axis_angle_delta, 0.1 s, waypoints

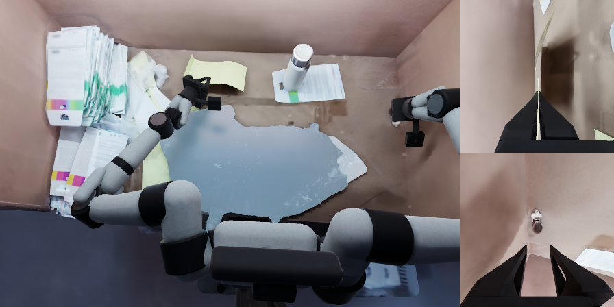R 467 -444 93, 34 -23 -91, -4 96 -26, 41. L 569 176 58, 80 -47 -38, -42 3 -91, 1. Base. Camera 100 54 903, 25 4 -97, 5 -100 -3

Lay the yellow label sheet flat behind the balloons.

right position: 0.4 -0.8 -2.0; rotation: 0.84 -0.37 -0.39 3.2; gripper: 4.3
left position: -0.3 -0.4 -1.1; rotation: 0.07 0.99 -0.13 4.4; gripper: 2.0
base: 0.0 0.0 -0.1
